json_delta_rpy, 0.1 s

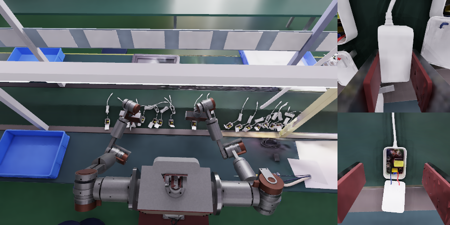R 566 -142 82, 22 0 -98, -5 -100 -1, 56. L 550 331 31, 0 -1 -100, -13 -99 1, 24. Camera -127 9 1393, 50 3 -86, 4 -100 -2

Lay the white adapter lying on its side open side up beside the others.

{"right": {"position": {"x": 0.9, "y": 0.2, "z": -3.6}}, "left": {"grip": 0.14}}
